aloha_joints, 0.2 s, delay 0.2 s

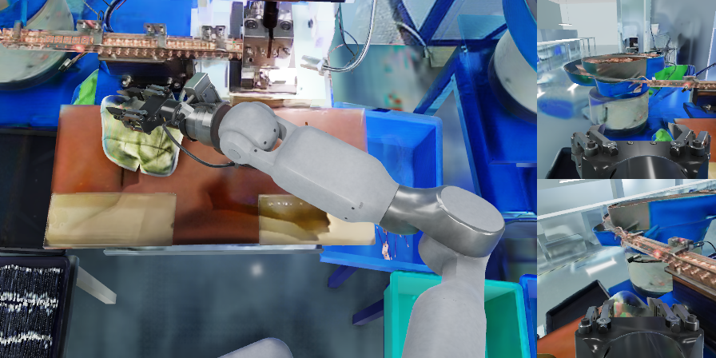R joints -8 48 -34 86 70 -19 -3, 684 -24 83, 67 66 -35, 65 -74 -15, 44. L joints 76 -45 -49 -122 -49 34 8, 534 307 158, 92 -29 -26, -31 -95 -1, 88. Camera 146 -63 866, 34 -20 -92, -37 -93 7
[1.319, -0.785, -0.847, -2.126, -0.855, 0.591, 0.138, 1.00, -0.143, 0.830, -0.586, 1.509, 1.222, -0.329, -0.058, 0.51]

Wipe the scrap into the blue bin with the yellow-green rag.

[1.319, -0.785, -0.847, -2.126, -0.855, 0.591, 0.138, 1.00, -0.163, 0.798, -0.568, 1.539, 1.242, -0.322, -0.016, 0.43]
